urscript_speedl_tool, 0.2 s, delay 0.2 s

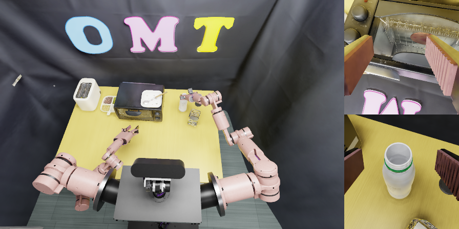R 121 1046 803, -23 70 67, 95 1 31, 67. L -237 1086 556, 24 57 78, -97 22 14, 50. Camera 1276, 2 85 52, 100 -2 0

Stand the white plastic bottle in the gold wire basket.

speedl(in_tool([-0.021, -0.001, 0.072, 0.00, -0.01, 0.00]), a=5) # right
rq_move(103) # right
speedl(in_tool([0.000, 0.000, 0.000, 0.00, 0.00, 0.00]), a=5) # left
rq_move(92) # left
